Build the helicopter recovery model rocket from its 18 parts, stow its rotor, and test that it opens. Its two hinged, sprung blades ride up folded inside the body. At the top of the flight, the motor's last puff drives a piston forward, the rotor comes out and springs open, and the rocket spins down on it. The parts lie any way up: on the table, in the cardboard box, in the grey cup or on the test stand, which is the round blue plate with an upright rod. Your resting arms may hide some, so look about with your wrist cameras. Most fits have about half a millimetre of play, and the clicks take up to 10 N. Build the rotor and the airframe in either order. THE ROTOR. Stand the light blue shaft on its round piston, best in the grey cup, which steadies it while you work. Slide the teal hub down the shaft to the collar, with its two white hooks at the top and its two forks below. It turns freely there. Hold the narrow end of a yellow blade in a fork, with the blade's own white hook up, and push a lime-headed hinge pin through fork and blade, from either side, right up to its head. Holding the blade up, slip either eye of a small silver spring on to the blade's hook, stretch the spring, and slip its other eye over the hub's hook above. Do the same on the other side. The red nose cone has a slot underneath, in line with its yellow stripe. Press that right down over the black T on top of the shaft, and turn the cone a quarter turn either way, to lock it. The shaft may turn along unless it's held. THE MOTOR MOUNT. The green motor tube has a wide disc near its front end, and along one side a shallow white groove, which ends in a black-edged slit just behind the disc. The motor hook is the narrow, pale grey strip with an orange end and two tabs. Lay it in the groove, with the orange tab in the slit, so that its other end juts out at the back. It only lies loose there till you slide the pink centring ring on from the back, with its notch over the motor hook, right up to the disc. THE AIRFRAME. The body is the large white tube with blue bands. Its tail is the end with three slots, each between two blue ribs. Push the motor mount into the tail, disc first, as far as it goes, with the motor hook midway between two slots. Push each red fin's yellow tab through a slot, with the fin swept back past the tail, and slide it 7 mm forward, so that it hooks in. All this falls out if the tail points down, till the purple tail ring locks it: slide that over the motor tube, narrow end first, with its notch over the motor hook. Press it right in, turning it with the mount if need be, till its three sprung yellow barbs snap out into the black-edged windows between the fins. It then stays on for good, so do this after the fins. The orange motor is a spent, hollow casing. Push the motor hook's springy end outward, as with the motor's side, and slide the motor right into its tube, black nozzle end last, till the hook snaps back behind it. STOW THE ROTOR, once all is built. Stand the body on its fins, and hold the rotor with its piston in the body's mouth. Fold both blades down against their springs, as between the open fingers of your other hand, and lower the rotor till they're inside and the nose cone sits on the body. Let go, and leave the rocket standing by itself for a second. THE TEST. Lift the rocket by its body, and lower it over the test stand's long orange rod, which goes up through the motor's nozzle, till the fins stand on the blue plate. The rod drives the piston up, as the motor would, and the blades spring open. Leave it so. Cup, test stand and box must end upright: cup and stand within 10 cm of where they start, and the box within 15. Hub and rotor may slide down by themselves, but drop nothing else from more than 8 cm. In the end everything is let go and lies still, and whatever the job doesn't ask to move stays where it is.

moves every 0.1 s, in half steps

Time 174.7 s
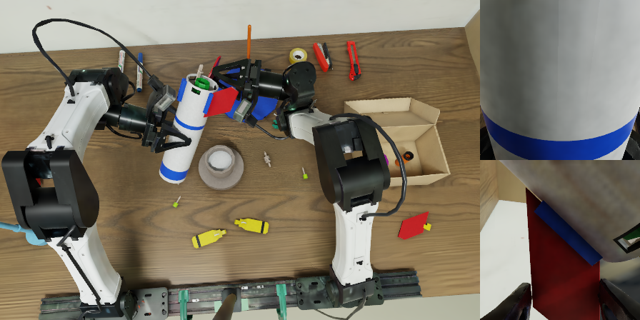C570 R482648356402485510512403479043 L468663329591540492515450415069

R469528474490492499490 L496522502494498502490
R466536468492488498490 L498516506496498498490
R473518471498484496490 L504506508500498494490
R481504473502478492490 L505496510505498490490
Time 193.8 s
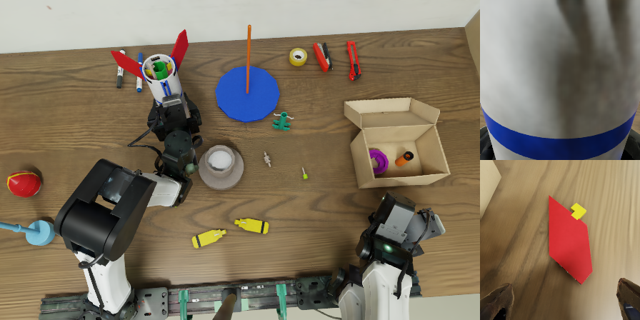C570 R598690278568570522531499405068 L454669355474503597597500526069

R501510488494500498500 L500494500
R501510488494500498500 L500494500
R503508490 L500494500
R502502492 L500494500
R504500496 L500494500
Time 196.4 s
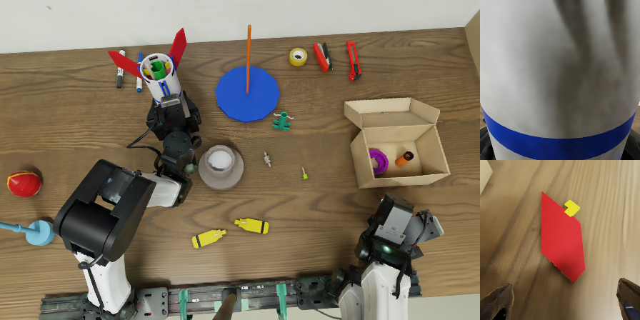C570 R599691276569570520531496405068 L454667355474500597597498526069

L502538500494500500490
L502540500494500500490
L502532500494500502490
L502516500
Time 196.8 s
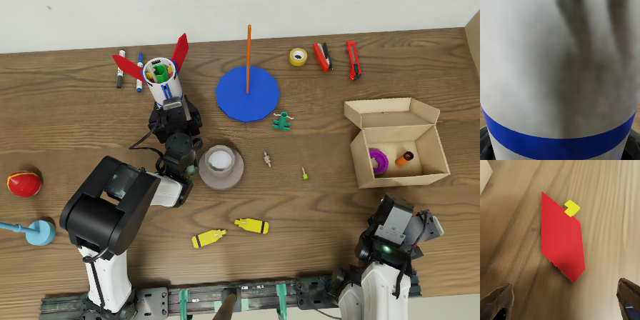C570 R599691276569570520531496405068 L454671355474503597597499526069

hold
hold
hold
hold
hold
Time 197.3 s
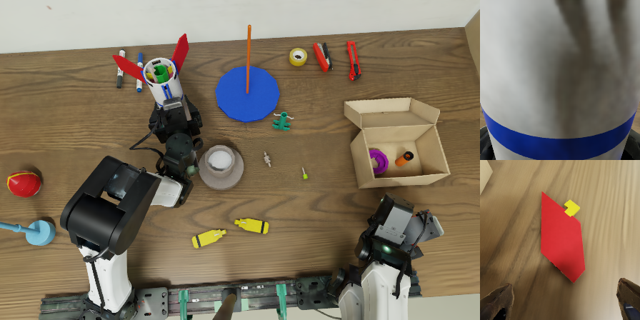C570 R599691276569570520531496405068 L454671355474502597597499526069

L500502500500500500526
L500502500500500500526
L500502500498500500521
L500508500
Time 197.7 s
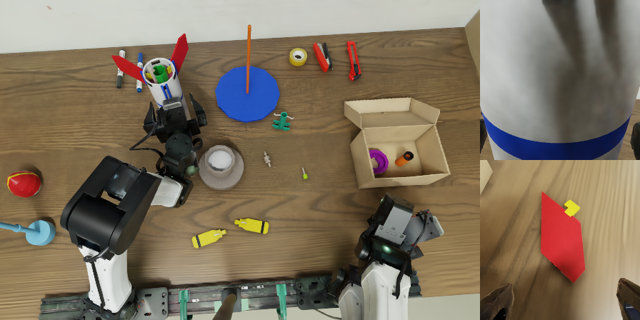C570 R598691276569570520531496405068 L454671355474501597597498526093

L498506500
L498504500
L501486490502498498500
L501466480508498496500
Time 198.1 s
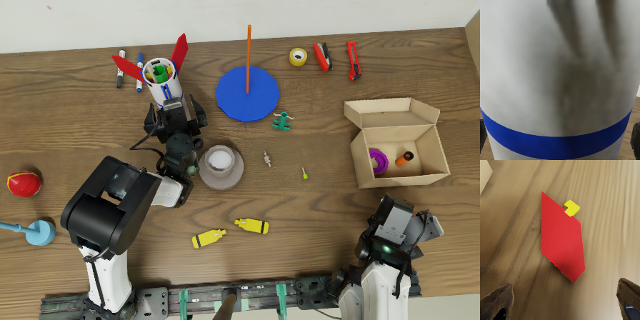C570 R598691276569570520531496405068 L455671355474502597597499526093

L508468454508500496500
L514470429506500496500
L495478440502514504500
L472484462497526512500
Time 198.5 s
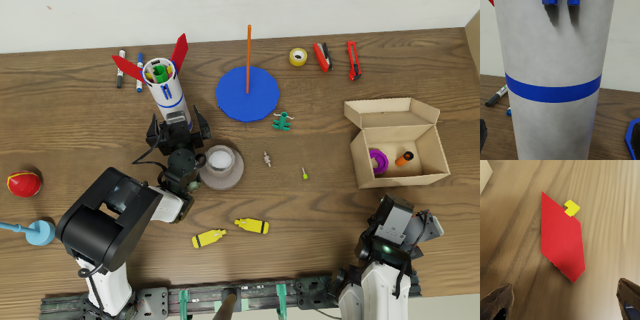C570 R598691276569570520531496405068 L456670346478502598598499522093

L465492478493538516500
L475496485493548516500
L499498482493556514500
L511502479493562512500
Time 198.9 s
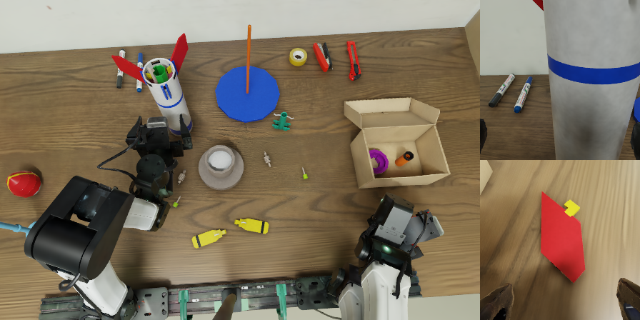C570 R598691276569570520531496405068 L448672343495508600600504505093

L519500481493564510500
L523500483495564510500
L526502497496566508500
L528504509496566506500
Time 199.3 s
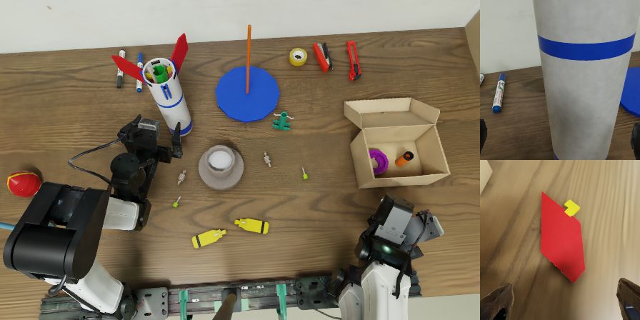C570 R598691276569570520531496405068 L447675342520515597598505479093

L523494517500566502500
L519480523504566500500
L519490511502552502500
L516492499504546500500
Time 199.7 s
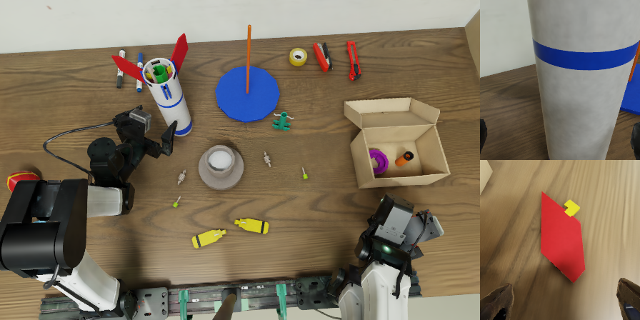C570 R598691276569570520531496405068 L447674346543515589590503456093

L510492497504542498500
L498496498500538496500
L500494498502530498500
L508496492502524500500
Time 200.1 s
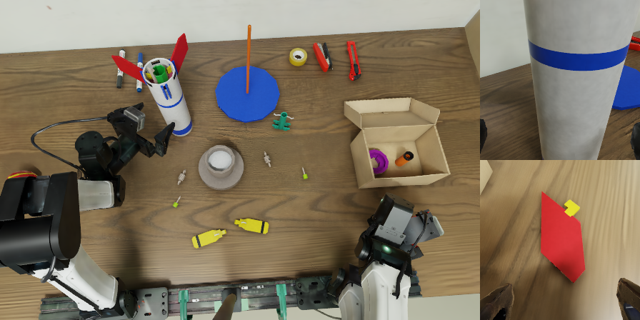C570 R598691276569570520531496405068 L446674346556515582582500443093

L513504491500520500500
L509508490498516500500
L504504496500512500500
L500500500502508500500
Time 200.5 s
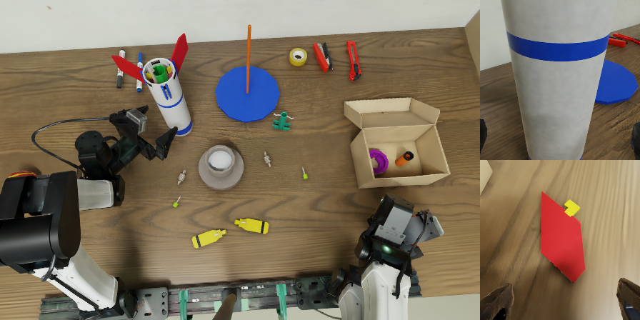C570 R598691276569570520531496405068 L448675344561516578579497438093

L498498502504506502500
L496496504504504502500
L494496504
L494496504
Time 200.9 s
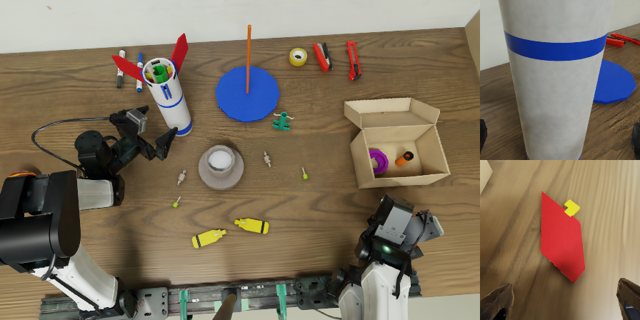C570 R598691276569570520531496405068 L448675345562515577578497438093

L496496504
hold
hold
hold
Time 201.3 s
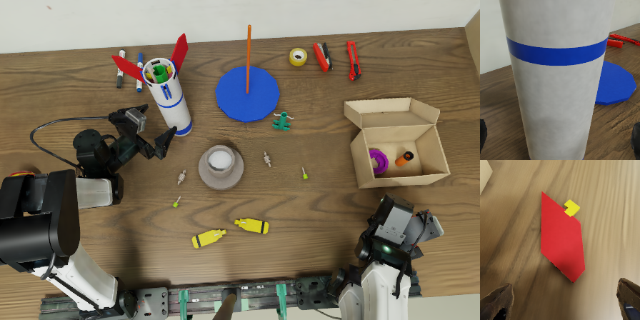C570 R598691276569570520531496405068 L448675345563515576577499437093

hold
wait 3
R506504504 L513504511498498498500
R512510507 L527506519496498496500
R525524511 L538510536
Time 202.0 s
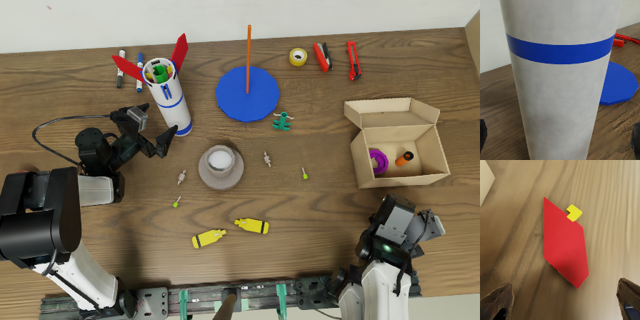C570 R600691278570568521530499404068 L449676347563515576577499436093

R531536512498498502500 L544508544
R522534505494494504500 L530506538
R516534501492492504500 L517504527500494498500
R520528505496492500500 L511504521498494498500
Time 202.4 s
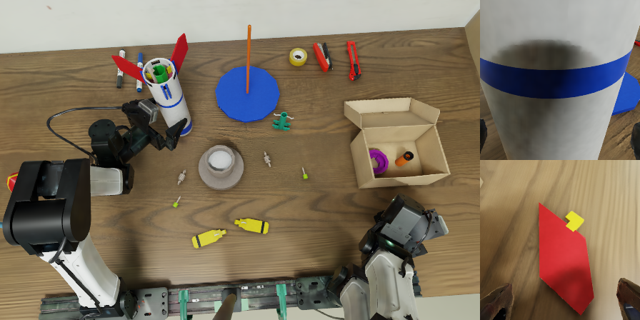C570 R605696279570568520528499404068 L454677352563515576577499436093

R522528505496492500500 L511502519
R512526501492494504500 L511498515
R508522502494494504500 L509500511
R512516507496494500500 L508502506
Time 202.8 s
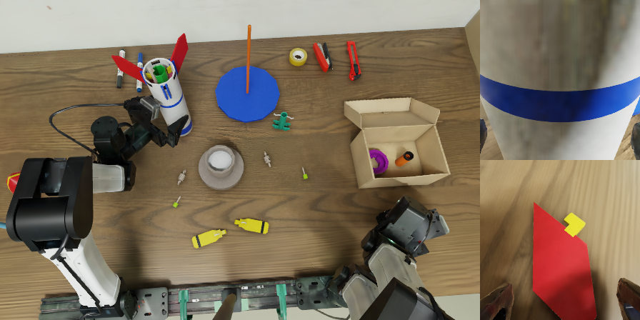C570 R608700279570569520529498404068 L454677354563515576577499437093

R512514507 L508504504
R510518503496496502500 L508502504
R510516501 L508502504
R508512502 L506500504498498498500
